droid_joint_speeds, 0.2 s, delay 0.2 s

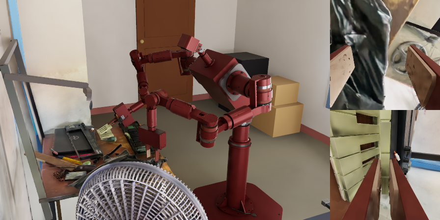R joints 28 61 -27 -101 2 70 24, 742 -353 63, 88 -3 -47, 47 -2 89, 5. L joints -32 79 -14 -70 -78 100 99, 687 251 116, -1 0 -100, -41 91 1, 48. Base. Head 0 63. Camera 1195 1594 876, -37 -86 -34, -92 39 0

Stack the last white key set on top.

[-0.03, 0.01, 0.00, 0.03, -0.03, -0.01, 0.02, 1.00, 0.00, 0.00, 0.00, 0.00, 0.00, 0.00, 0.00, 0.35, 0.000, 0.000, 0.00, 0.00, 0.00]
